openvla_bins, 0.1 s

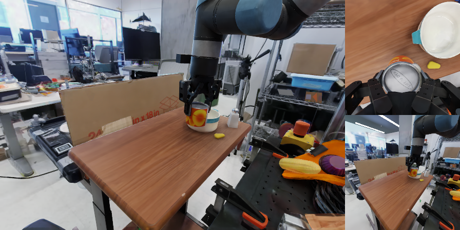R 78 -16 516, -7 92 38, 87 -13 48, 63. Camera 282, 7 -92 -38

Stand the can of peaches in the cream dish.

136 121 146 128 128 128 69
